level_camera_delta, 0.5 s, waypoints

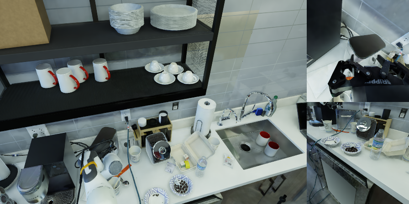R -315 1059 807, -39 58 72, 68 -34 64, 88. Camera 1287, 0 63 78, 100 0 0

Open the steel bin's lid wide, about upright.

R498507513499499499500
